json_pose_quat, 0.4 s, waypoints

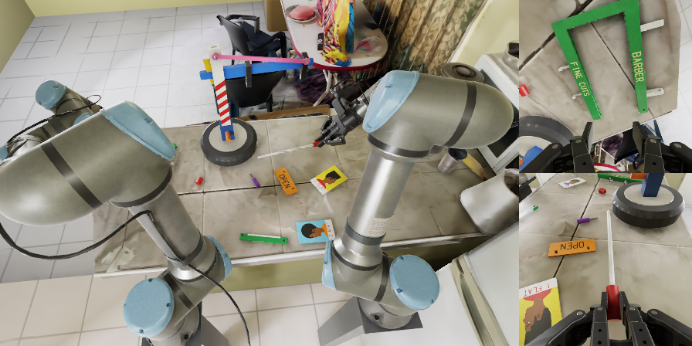R 555 -216 68, -11 70 -70, 99 15 0, 18. L 571 458 155, 28 -25 -93, 57 82 -5, 55. Camera -155 49 945, 56 -3 -83, -9 -100 -3
{"right": {"position": [0.555, -0.216, 0.068], "rotation": [0.292, -0.602, -0.700, -0.251], "gripper": 0.018}, "left": {"position": [0.571, 0.458, 0.155], "rotation": [0.172, 0.287, 0.939, -0.079], "gripper": 0.055}}

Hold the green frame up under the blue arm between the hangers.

{"right": {"position": [0.554, -0.216, 0.068], "gripper": 0.000}, "left": {"position": [0.556, 0.530, 0.073], "rotation": [0.125, 0.177, 0.976, -0.021]}}
